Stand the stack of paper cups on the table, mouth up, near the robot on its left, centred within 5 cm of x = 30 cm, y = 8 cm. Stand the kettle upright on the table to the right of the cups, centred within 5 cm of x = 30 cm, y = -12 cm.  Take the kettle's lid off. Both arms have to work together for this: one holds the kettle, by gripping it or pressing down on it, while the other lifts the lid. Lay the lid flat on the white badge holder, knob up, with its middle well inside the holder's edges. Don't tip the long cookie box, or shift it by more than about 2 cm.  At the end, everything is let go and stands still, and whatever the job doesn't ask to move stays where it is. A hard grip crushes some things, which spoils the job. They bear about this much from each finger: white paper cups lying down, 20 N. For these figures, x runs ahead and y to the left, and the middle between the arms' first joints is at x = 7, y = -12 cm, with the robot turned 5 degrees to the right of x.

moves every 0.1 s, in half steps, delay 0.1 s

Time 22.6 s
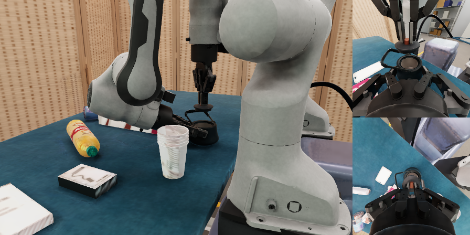C517 R522547443500600501528501404012e616417465 L520569441584541536539499408073e508431401

hold
hold
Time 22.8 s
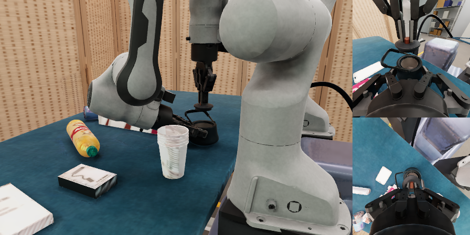C517 R522547443500600501528501404012e616417465 L520569441584541536539499408073e508431401

hold
R494498522
R486498549
R480500571
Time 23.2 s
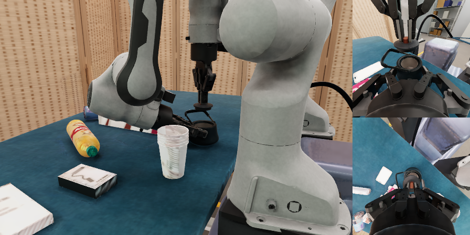C517 R521546445500600500528500404012e616417465 L520569441584541536539499408073e508431401

R480500571
R480500562
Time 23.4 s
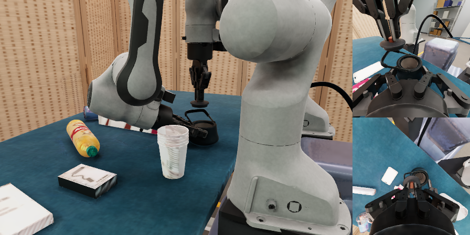C517 R519546453500600500527500404012e615417466 L520569441584541536539499408073e508431401

R481504564
R480508567
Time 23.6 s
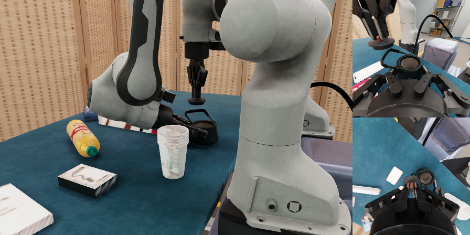C517 R517546460500600500527500404012e614416466 L520569441584541536539499408073e508431401

R478508568
R480524560 L500500500500500500514
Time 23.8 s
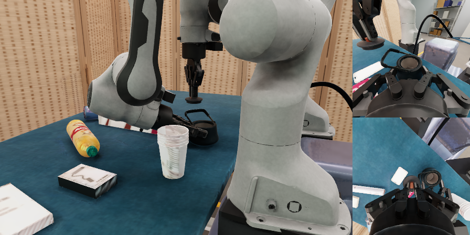C517 R515547469500600500527500404012e610416467 L520569441584541536539499408073e508431401

R481538553 L498500501500500500512
R483548548 L497500499500500500512
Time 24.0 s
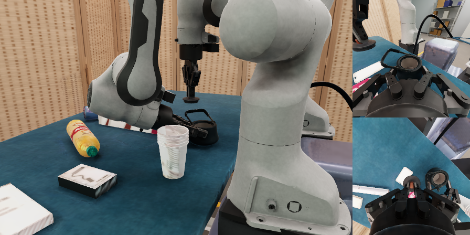C517 R513549473500600500527500404012e606415468 L520569441584541536539499408076e508431401

R486554540 L497500499500500500506
R488558533 L497500499
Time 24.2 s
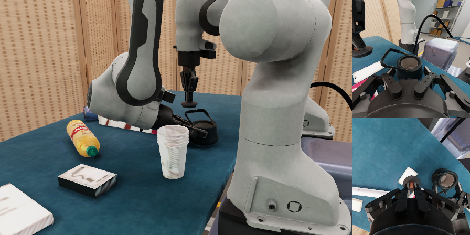C517 R512555478500600500527500404012e598415471 L520569441584541536539499408085e508432401

R491548519
R492548512 L480498493
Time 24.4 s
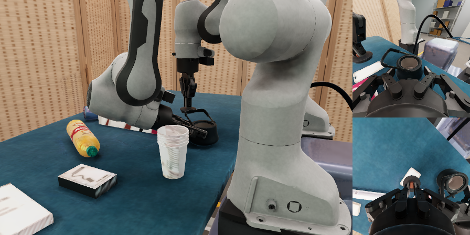C517 R511562481500600500528500404012e590415475 L520569441584541536539499408085e508432401

R494552502 L462494486
R497552499 L448486478
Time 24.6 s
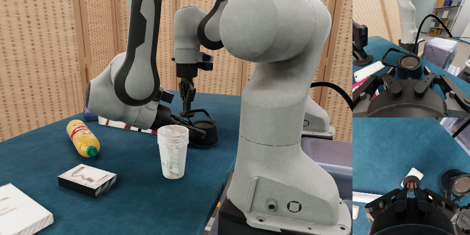C517 R511567481501600501528501404012e583416479 L516569440584541536539500408085e507432400

R496538502 L451480475
R495516504 L459462480
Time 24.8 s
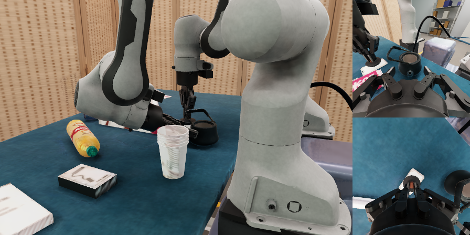C517 R511571481501600500528500404012e579417482 L512567438584541536539500408085e506432399

R498512501 L466446486
R499512498 L476450490
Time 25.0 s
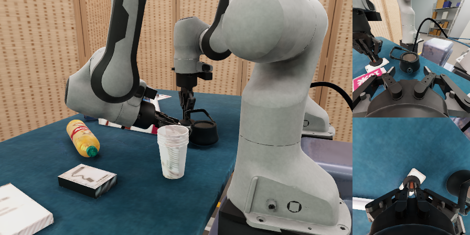C517 R511572482500600501528501404012e577418483 L508563436584541536539499408085e506431397

R497506499 L483460490
L485470491
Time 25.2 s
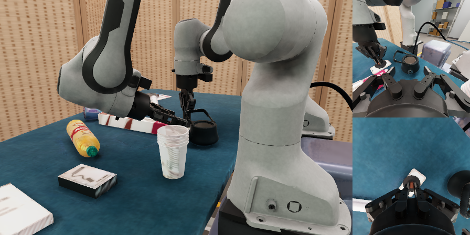C517 R511573482500600501528500404012e576418484 L505558435584541536539500408085e508428394

L484466494
L487470495
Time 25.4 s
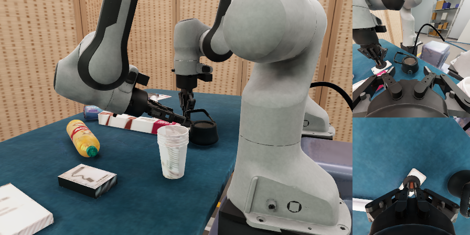C517 R511573482500600501528501404012e576418484 L504555434584541536539499408085e509427392

L493478494
L497490497
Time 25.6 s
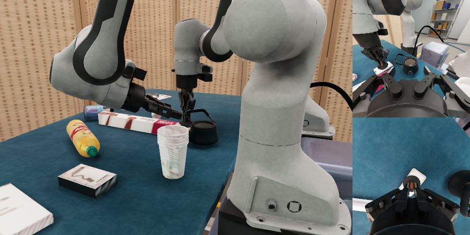C517 R511573482500600501528501404012e576418484 L503552434584541536539499408085e510426390

L495490498
L495488498
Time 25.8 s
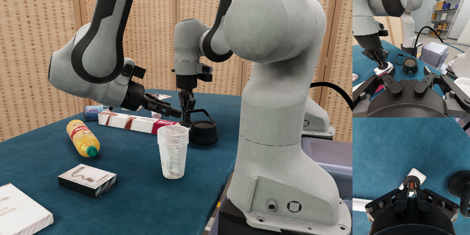C517 R511573482500600501528501404012e576418484 L502552434584541536539499408085e511425390

L492484497
L494484496
